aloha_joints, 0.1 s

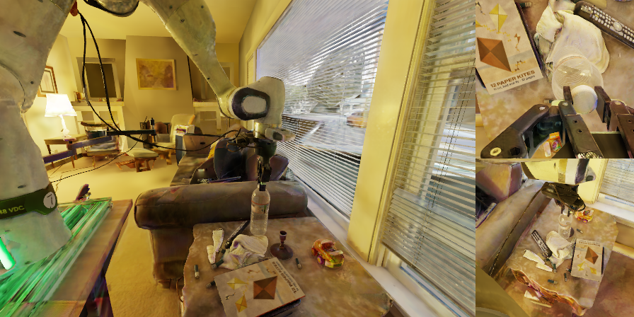R joints 18 29 -8 -113 7 140 18, 593 108 308, -4 2 -100, 20 98 1, 29. Camera 346 -469 579, 26 93 -27, 96 -26 2
[0.305, 0.502, -0.140, -1.977, 0.120, 2.436, 0.312, 0.33]

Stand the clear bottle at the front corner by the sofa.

[0.353, 0.432, -0.131, -2.098, 0.084, 2.523, 0.309, 0.00]
